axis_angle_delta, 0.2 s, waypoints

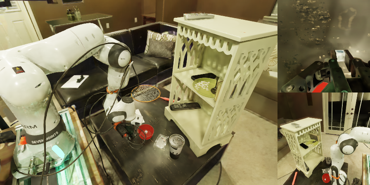R 383 131 15, -1 0 -100, -10 100 0, 16. Camera 114 -496 895, 40 71 -58, 86 -51 -4

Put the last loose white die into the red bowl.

position: -0.1 0.2 0.8; rotation: 0.93 -0.34 -0.15 0.1; gripper: 0.0
